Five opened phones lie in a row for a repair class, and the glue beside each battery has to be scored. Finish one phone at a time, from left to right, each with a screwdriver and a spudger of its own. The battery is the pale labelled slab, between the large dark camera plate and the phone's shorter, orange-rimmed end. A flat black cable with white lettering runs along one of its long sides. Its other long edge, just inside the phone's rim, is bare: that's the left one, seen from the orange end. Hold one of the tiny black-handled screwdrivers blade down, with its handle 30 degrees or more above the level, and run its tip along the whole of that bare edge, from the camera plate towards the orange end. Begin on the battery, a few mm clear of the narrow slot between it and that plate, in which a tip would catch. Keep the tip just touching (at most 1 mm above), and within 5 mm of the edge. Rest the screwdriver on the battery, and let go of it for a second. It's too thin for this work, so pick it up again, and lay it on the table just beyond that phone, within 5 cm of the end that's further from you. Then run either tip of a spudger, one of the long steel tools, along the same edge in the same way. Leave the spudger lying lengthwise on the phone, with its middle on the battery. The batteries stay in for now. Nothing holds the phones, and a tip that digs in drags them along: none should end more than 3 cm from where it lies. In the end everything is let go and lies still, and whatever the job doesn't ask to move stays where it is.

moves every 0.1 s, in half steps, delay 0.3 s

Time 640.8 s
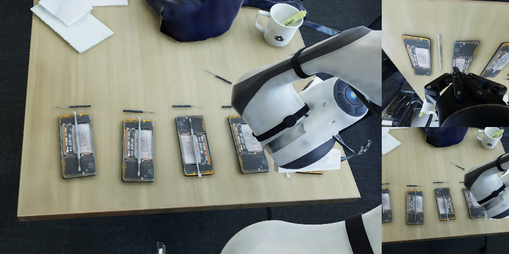C555 R585703387494593535401500483004e594551317

R502504503
R502504503
R502504503
R502504503
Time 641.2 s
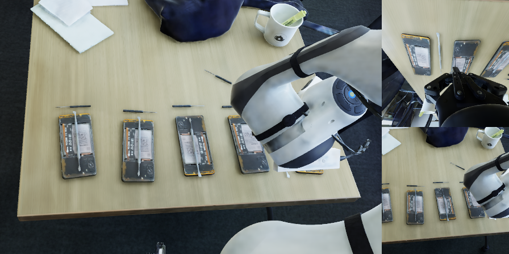C555 R585703388494593535401500483004e594551318

R503504501
R503504501
R503504501
R502504499
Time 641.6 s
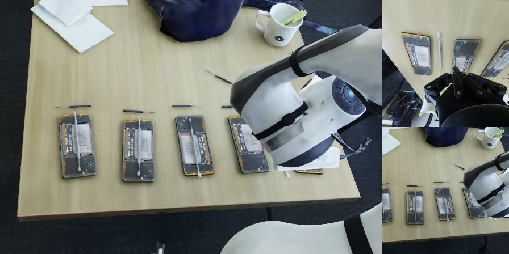C555 R585703388494593536401501483004e594551318

hold
hold
hold
hold
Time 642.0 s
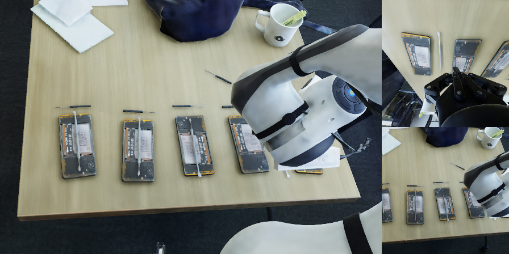C555 R585703388494594535401500483004e593551318

hold
hold
R500498500
R501498502
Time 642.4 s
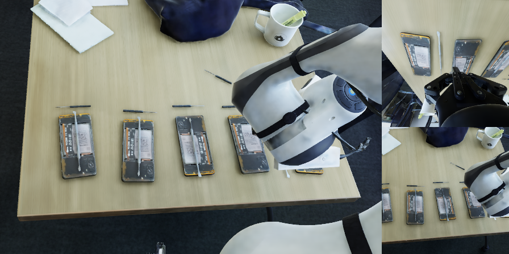C555 R585704389494594534402500483004e593552318

hold
R499498503
R499498503
R501500504
R501500504
R501500504
hold
R499500503
R499502503
R499502503
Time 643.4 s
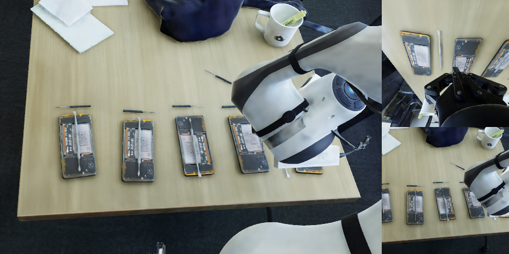C555 R585704389494594534402500483004e593552319

R501502504
R499502506
R499502506
R498502504
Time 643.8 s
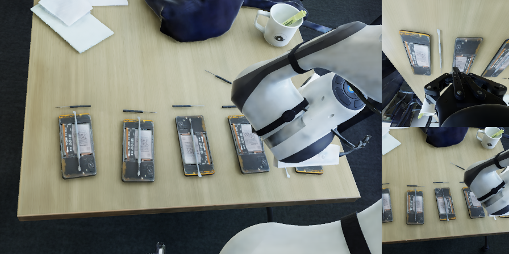C555 R585704390494594534402500483004e592552319

R498504504
R499504503
R501504504
R501504504
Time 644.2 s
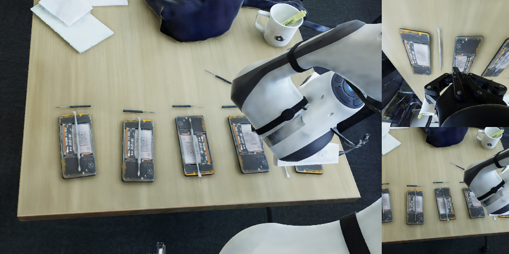C555 R585704391494594534402500483004e592552319

R499504506
R498504504
R498504504
R498504504
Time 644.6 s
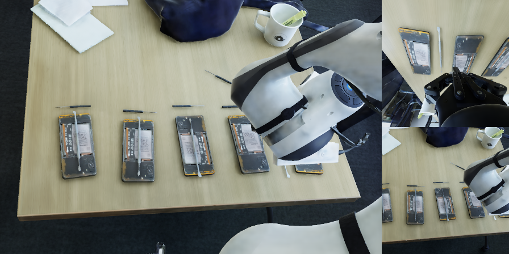C555 R585704391494594534402500483004e592552320

R501504504
R501504504
R501504504
R498504504
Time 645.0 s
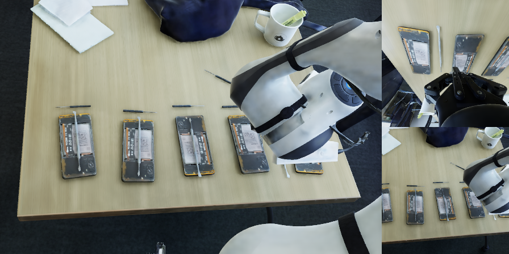C555 R584704392494594534402500483004e591552320

R498504504
R498504504
R498504504
R501504504
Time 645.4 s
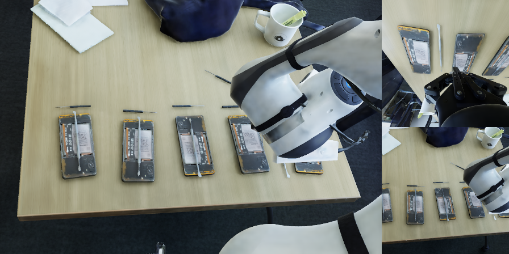C555 R584704392494594534402500483004e591552320

R501504504
R501504504
R499504503
R498504501
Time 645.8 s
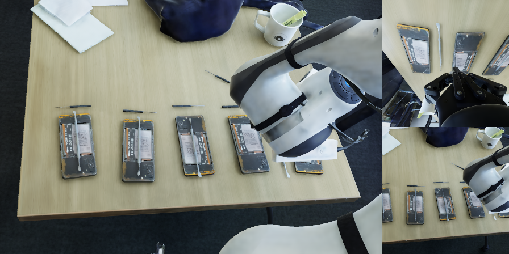C555 R584704393494594534402500483004e591552320

R498504501
R500504500
R500504500
R500504500
R500504500
R498504501
R498504501
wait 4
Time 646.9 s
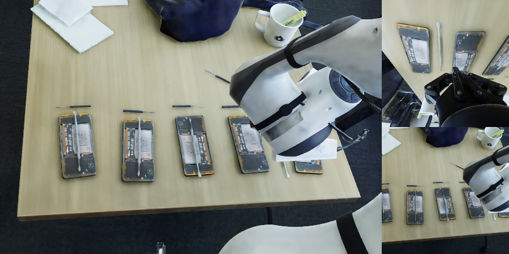C555 R584704393494594534402500483004e590552321

hold
R501484497500498500496
R500470493500496500496
R498458475500468500496
R494446456497442499496
R493456432497422499496
R497470413496414498496
R496494426498438497496
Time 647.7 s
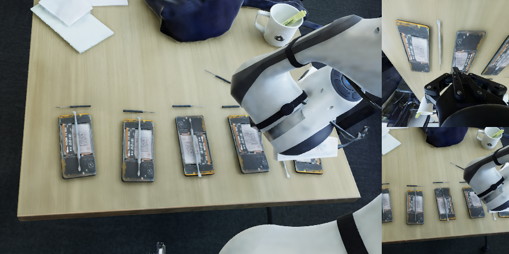C555 R583703393491594533403499476004e591551319

R491512446499462498496
R483512471502478499496
R481506486502486499496
R487502494502490499496
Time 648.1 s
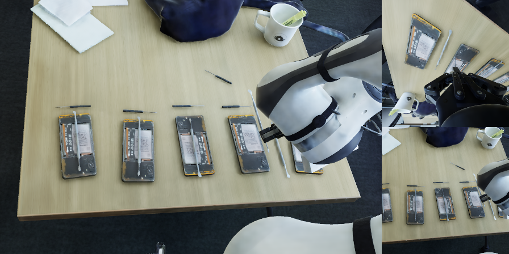C555 R584701385481594527416499446004e597547311

R492498498502492499496
R494496499502494499496
R496496501503494498496
R498498501503494498496
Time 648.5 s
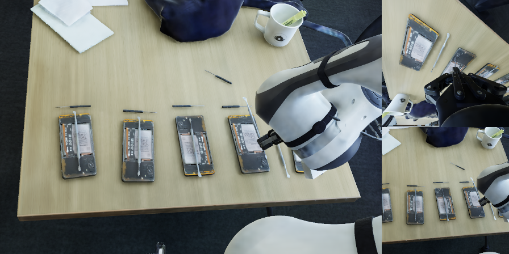C555 R582703383480595525419498442004e598548311

R497498502503494498496
hold
hold
R499500503
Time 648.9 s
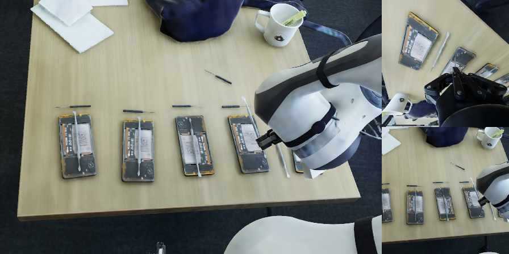C555 R582703383480595525419498441004e598548311

R501500504
R501500504
R501502504
R502502506
R500502507
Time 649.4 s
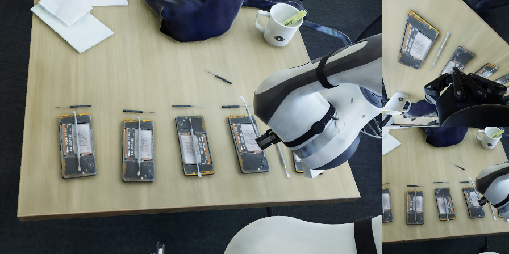C555 R582703383479594525420499440004e598548311

R501502509
R501502509
R503502508
R503502508
R503502505
R503502505
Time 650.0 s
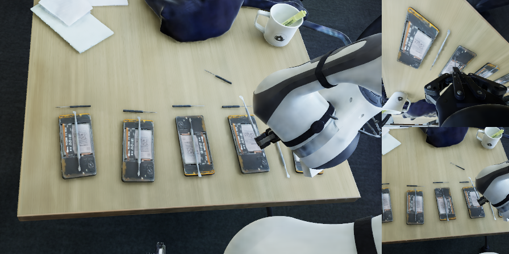C555 R581703384479594526421499439004e598549312

R503502505
R503502508501500502496
R503502508
R502502506
R501502504
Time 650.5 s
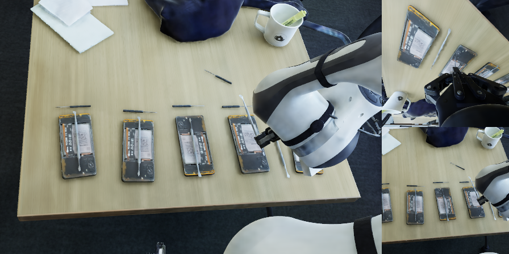C555 R581703384479594526421499439004e598549312

hold
R499500503
hold
R499500503
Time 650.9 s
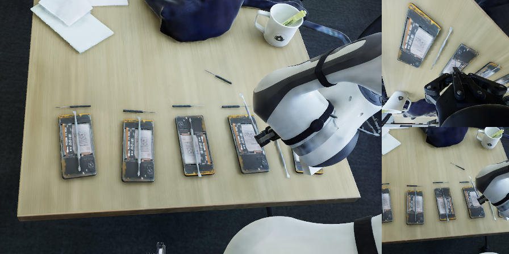C555 R581703385479594526420499439004e598549312

R499500503
R499500503
R499500503
R498500504
R498500504
R498500504
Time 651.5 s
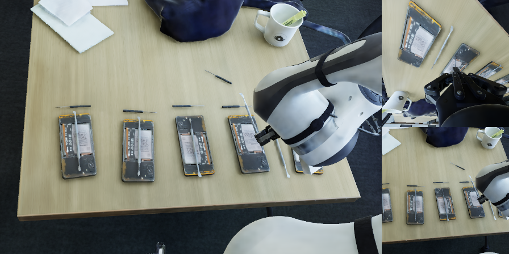C555 R581703386479594527420499439004e599550312

R497500502
R495500503
R495500503
R495500503
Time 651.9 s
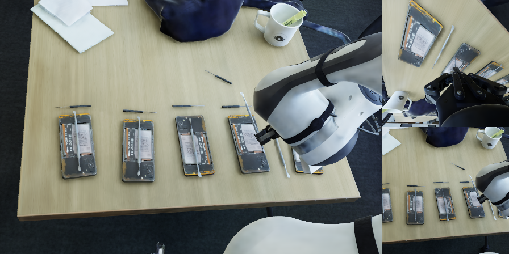C555 R582703387479594527420500439004e599550313

R495500503
R497500502
hold
hold
hold
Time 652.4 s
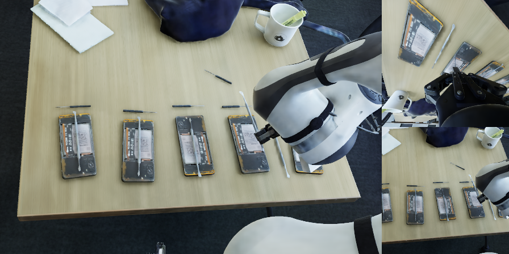C555 R581703387479594527421500439004e599550313

hold
hold
hold
hold
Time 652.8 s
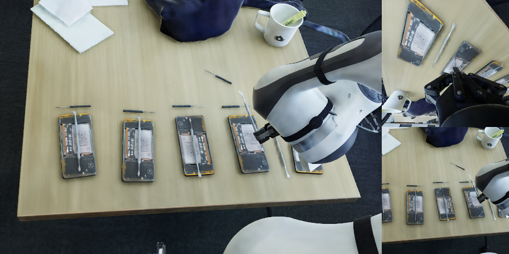C555 R581703387479594527421499439004e599550313

hold
R498498501
hold
R499500503
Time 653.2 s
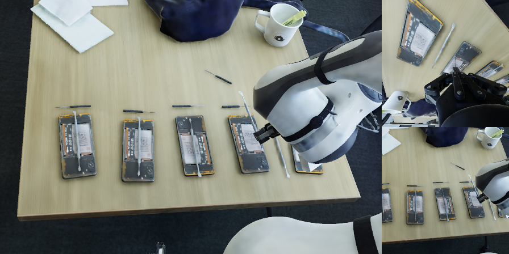C555 R581704387478594526421499439004e599550313

hold
R499500503
hold
R499500503
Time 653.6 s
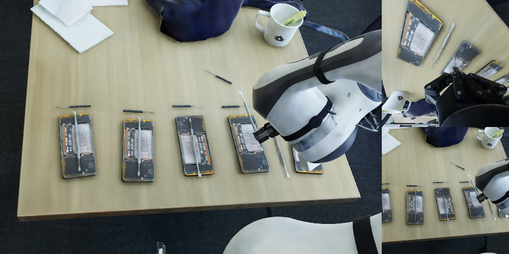C555 R581704388478594526421499439004e598550313

R499502503
R501502504
R501502504
R499502506503500501496
R498502504
R498504504
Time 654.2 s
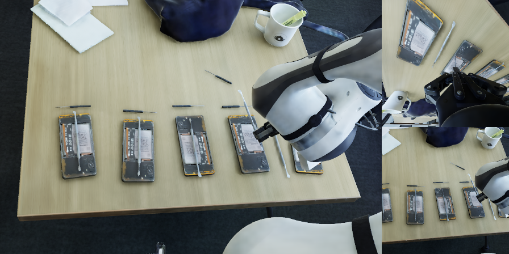C555 R581704388479594526421499439004e598550314

R498504504
R497504507
R497504507
R497504507
R496504508
R496506508
R497504509
R498504508
R498502508
R498502508
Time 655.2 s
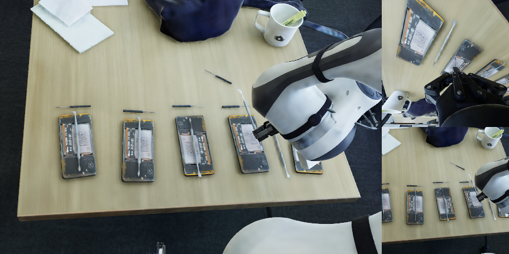C555 R581704389478594526421499439004e598551314

R499502506
R499502506
R501502504
R501502504
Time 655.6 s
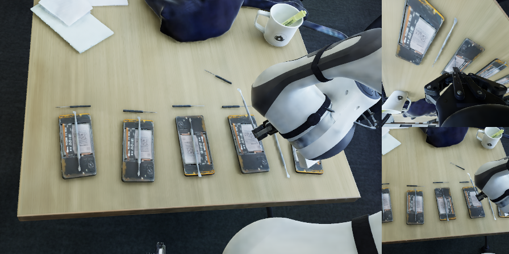C555 R580704390478594527421499439004e598551314

R500500500
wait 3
R500500500
R499500503
hold
hold
R499500506
R499498506
R499498506
R500498507
R498498508
R498498508
R498500508
R498500508
R500500507
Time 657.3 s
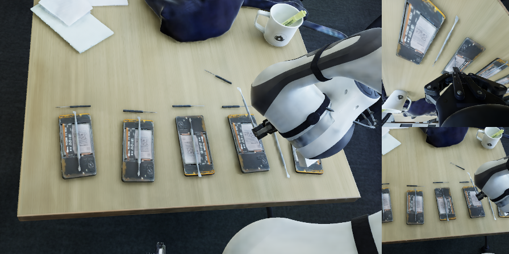C555 R580704391478594527421499439004e598552315

R500498507
R500498507
R500498507
R500500507
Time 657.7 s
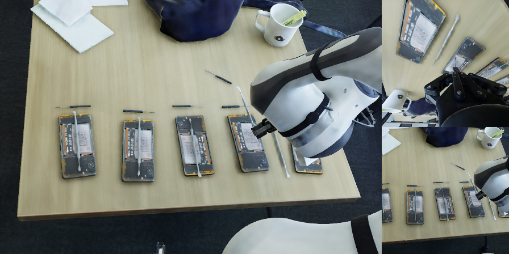C555 R580704391478594527421499439004e598552315

R500500507
R502500506
R502500506
R502500506
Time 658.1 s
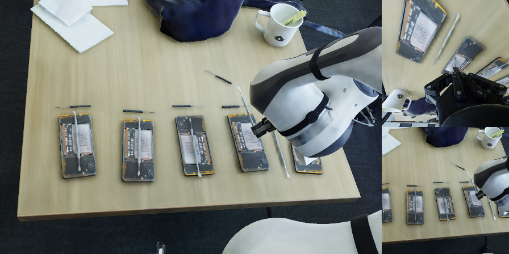C555 R580704392478594528421500439004e598552315

R502500506
R502500506
R501500504
R502500503
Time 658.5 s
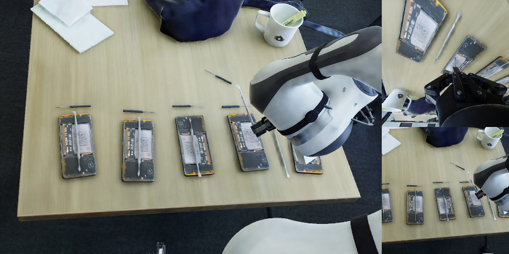C555 R580704393478594528421500439004e598552316

R503500501
hold
R503500498
R503500498
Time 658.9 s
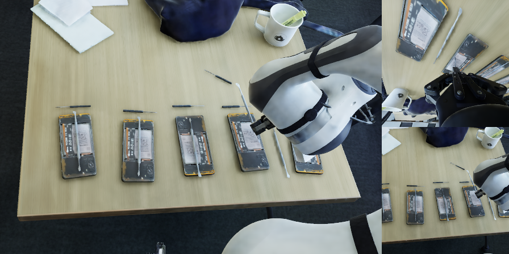C555 R580704394478593528421500439004e598553316

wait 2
R499500496
R499498496
R499498496
R499498496
R499498496
